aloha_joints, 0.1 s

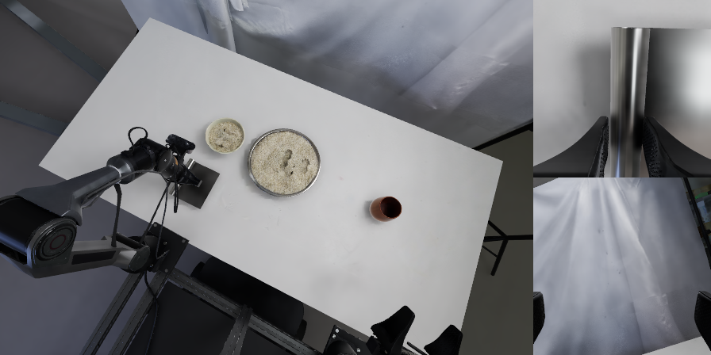R joints 0 1 -1 9 -14 9, 172 -309 321, 93 -4 35, 8 -94 -32, 100. L joints 5 94 -39 3 42 0, 235 325 45, 3 5 -100, 1 -100 -5, 20. Camera 168 -2 786, 24 12 -96, 44 -90 0
[0.082, 1.636, -0.673, 0.050, 0.735, -0.006, 0.20, 0.007, 0.013, -0.018, 0.166, -0.245, 0.162, 1.00]

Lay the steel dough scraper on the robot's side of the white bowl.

[0.004, 1.706, -0.639, 0.055, 0.638, -0.088, 0.00, 0.007, 0.013, -0.018, 0.166, -0.245, 0.162, 1.00]
